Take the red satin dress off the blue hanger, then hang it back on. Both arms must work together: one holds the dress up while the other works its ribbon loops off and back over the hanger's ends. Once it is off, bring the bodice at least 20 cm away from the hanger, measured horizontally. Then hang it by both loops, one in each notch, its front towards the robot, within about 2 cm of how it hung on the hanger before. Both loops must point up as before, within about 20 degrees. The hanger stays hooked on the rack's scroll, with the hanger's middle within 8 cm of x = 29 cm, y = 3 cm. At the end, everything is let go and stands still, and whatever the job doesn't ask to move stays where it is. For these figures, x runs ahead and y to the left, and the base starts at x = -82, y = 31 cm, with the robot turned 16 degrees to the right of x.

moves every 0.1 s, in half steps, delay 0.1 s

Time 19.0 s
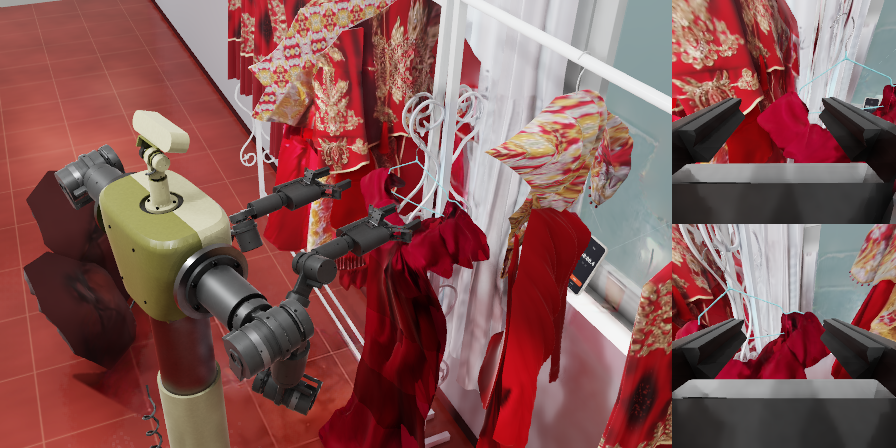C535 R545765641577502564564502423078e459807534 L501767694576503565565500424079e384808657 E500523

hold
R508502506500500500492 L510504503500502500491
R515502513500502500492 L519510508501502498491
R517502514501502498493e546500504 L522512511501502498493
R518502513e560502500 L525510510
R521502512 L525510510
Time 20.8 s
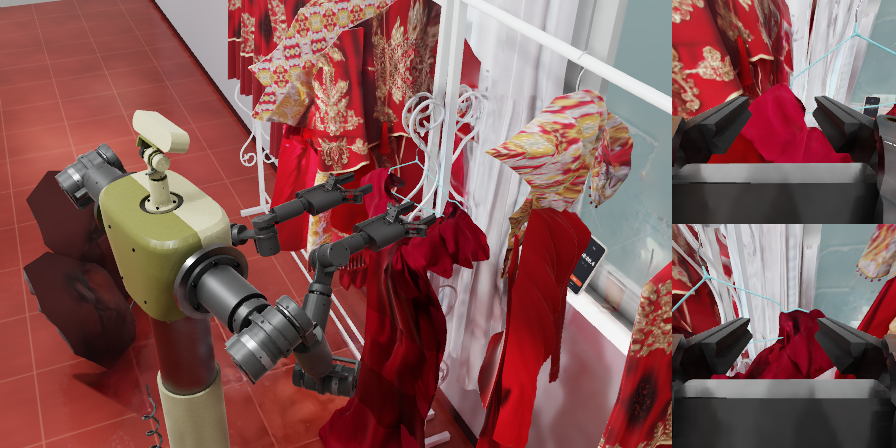C535 R557769651579500562562501421068e482804537 L518776700579501561561500421068e388804665 E500523

R509498505498502499500 L511504506e506490515
R508498506 L510502503e506492515
R506500505 L507502504
R505500504e524492499 L506502502
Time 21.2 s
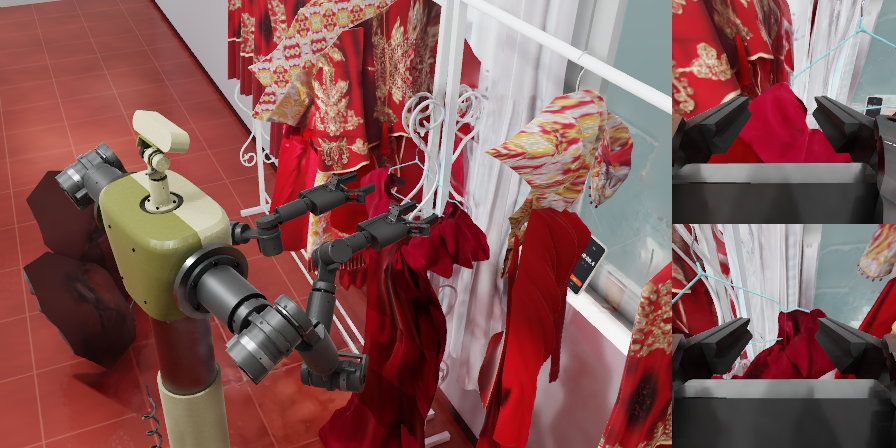C535 R559769652579501561561501421068e486803537 L520777702579501561561500421068e389802667 E500523

R505500504e527492499 L506502502
R506498502 L507502504
R505498504501502498500 L507502504501502498500
R505500504 L506500502
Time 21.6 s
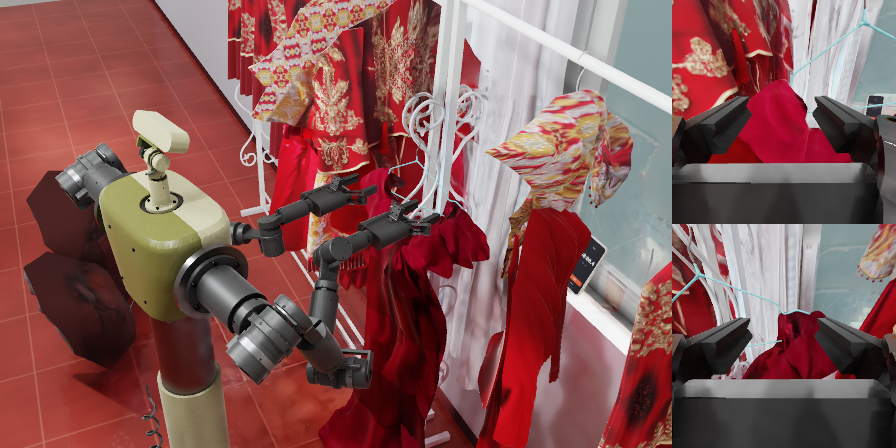C535 R560770653580500560560501420068e489802538 L521777702580500560560500420068e389802667 E500523

R505498504e518492500 L506500502
R505498504e524492499 L506502502
R505498504 L506502502
R505502504 L505502504
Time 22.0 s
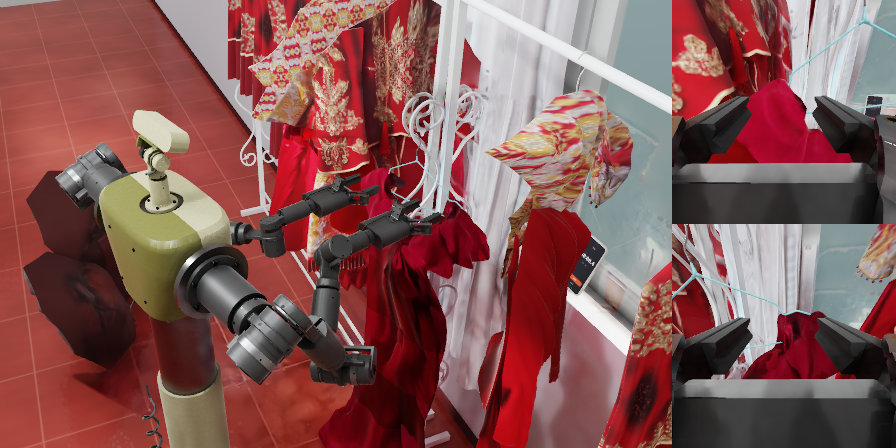C535 R560770654580499560560501420068e491801538 L522778702580500560560500420068e389802668 E500523

R505500504 L505502504
R505498504 L506502502
hold
hold
